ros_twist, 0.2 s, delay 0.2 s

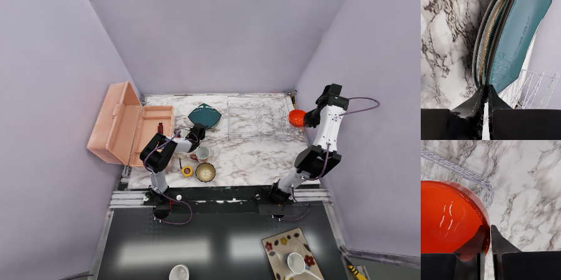R 323 -461 239, 29 -30 -91, -91 -37 -17, 6. L 422 90 49, 83 -2 -55, 55 -5 83, 6. Camera -167 41 950, 49 0 -87, -1 -100 0

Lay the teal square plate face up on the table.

right_twist: {linear: {x: 0.000, y: 0.000, z: 0.000}, angular: {x: 0.00, y: 0.00, z: 0.00}}
right_gripper: {position: 0.000}
left_twist: {linear: {x: 0.003, y: 0.007, z: 0.034}, angular: {x: -0.02, y: -0.12, z: 0.00}}
left_gripper: {position: 0.000}
